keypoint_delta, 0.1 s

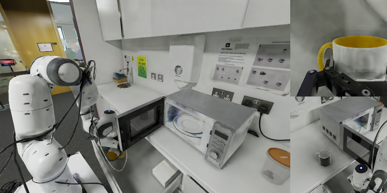R -247 733 624, -2 100 -4, -98 -1 18, 81. Camera 593, -1 42 91, 100 3 0

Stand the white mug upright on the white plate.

R488431520463498502543501491
